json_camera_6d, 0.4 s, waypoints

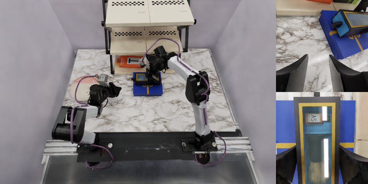R 65 -95 1035, -69 37 62, -2 -87 50, 72. L -136 -28 986, 47 -61 64, 84 7 -54, 40. Camera 929, 0 -51 -86
{"right": {"position": [0.065, -0.095, 1.035], "rotation": [-0.721, -0.334, -0.608, -0.021, -0.866, 0.500], "gripper": 0.072}, "left": {"position": [-0.136, -0.028, 0.986], "rotation": [-0.283, -0.791, -0.542, 0.837, 0.073, -0.543], "gripper": 0.040}}

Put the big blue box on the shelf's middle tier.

{"right": {"position": [0.065, -0.094, 1.037], "rotation": [-0.724, -0.338, -0.601, -0.018, -0.862, 0.506], "gripper": 0.057}, "left": {"position": [-0.136, -0.028, 0.986], "rotation": [-0.283, -0.791, -0.542, 0.837, 0.073, -0.543], "gripper": 0.040}}
